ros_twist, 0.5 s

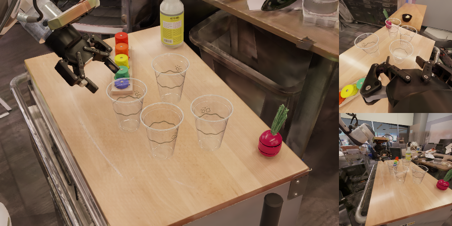R 559 71 115, 0 -82 -58, -100 -1 1, 87. Camera -230 -506 819, 68 36 -64, 47 -89 0

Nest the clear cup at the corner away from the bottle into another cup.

twist: {linear: {x: 0.000, y: -0.029, z: -0.038}, angular: {x: 0.00, y: 0.00, z: 0.00}}
gripper: {position: 0.087}
